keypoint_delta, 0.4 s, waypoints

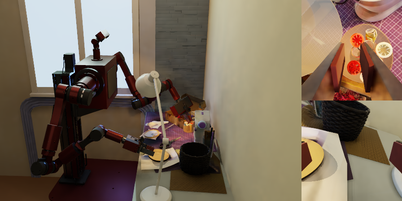R 4 748 1285, 93 35 -12, 0 -30 -95, 92. L 262 779 1749, 50 84 -23, -68 22 -70, 18. Camera 852, 0 34 94, 100 0 0

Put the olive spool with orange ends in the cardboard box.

L498506503499500496505497503
